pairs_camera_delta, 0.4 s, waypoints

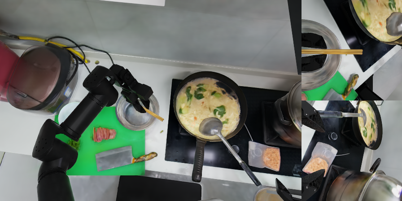R 527 286 781, -22 -53 82, 97 -24 10, 92. L -24 42 937, 38 58 72, -62 74 -27, 12. Camera 1021, 0 -34 -94

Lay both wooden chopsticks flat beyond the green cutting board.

L: position x=-89 y=-77 z=+3 rotation rx=+10.4 ry=-13.7 rz=-15.6 grip=-12
